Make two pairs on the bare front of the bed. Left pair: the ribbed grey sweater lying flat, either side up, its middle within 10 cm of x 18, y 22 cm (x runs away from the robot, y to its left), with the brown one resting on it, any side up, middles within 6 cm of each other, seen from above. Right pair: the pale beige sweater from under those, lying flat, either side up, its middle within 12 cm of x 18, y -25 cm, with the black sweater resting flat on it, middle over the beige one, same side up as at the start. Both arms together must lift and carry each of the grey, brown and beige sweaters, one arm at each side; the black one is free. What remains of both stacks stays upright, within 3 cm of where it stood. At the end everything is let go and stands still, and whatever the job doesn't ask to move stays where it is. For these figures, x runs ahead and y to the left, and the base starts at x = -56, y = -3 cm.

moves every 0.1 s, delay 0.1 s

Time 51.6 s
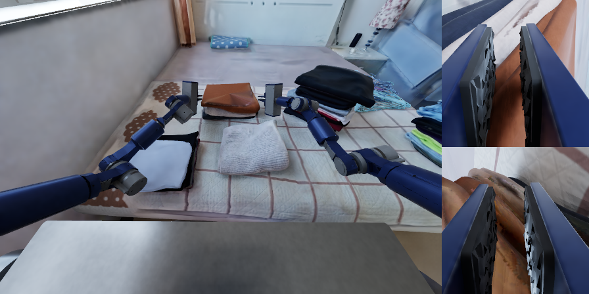C550 R565619446477543587511590458011e603589310 L478614438522544587510410543010e432595306 E500548

R496505500 L504503500
R494501500 L506501500
R494500499 L506500500
R495501499 L505501500
R495501500 L505501500
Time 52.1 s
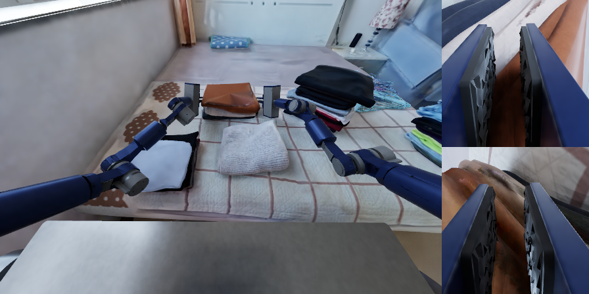C550 R563621446476544587512590458011e602590310 L480616438521545587510411544010e433595306 E500548

R496501500 L505500501
R497501499 L504500501
R496500499 L504499500
R495501499 L505499500
R495500500 L506500500
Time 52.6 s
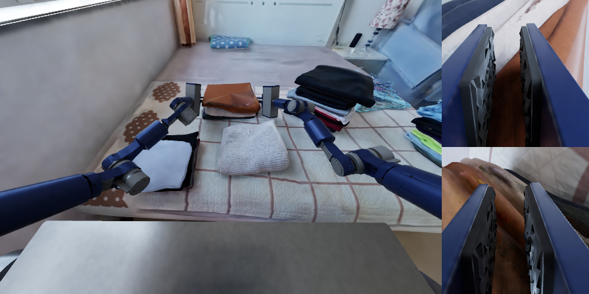C550 R562621446477543587511590458011e602590310 L481616438520545587510411544010e434594306 E500548

R494500499 L506500500
R494500499 L507499500
R493500499 L508499500
R492500499 L509499500
R492501499 L509499500
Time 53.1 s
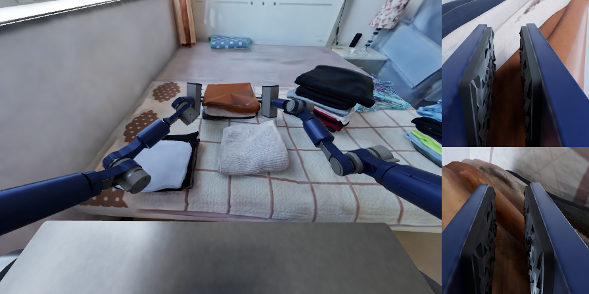C550 R562621447478543587512590458011e601590310 L481617439519546587510411545010e436592307 E500548

R493500499 L508499499
R494500498 L506498499
R494500498 L506498499
R495500499 L507499499
R495500499 L507499499
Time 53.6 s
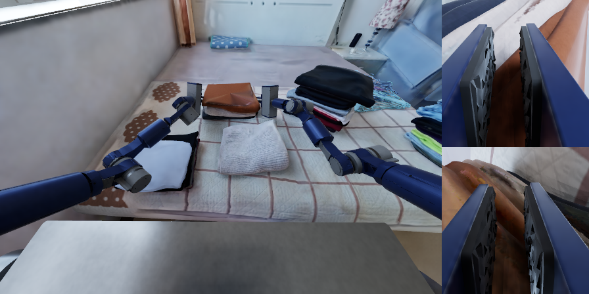C550 R562621447479543588512590458011e600589310 L481617439518546587510411545010e436591307 E500548

R494500498 L507498499
R494500498 L507498499
R495501499 L506499499
R495501499 L506499499
R494500498 L507498499
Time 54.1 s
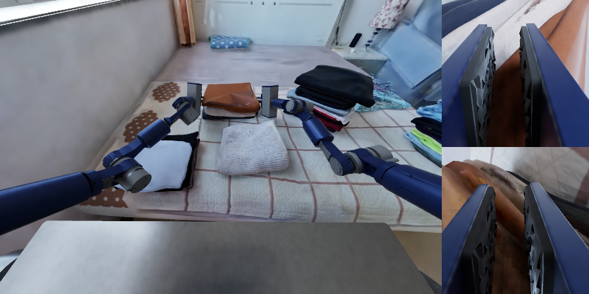C550 R562621447479543588512590458011e600589310 L481617439518546587510411545010e436591307 E500548

R494500498 L507499499
R495500499 L507499499
R495497499 L506495499
R495493498 L505491499
R495484498 L506482499
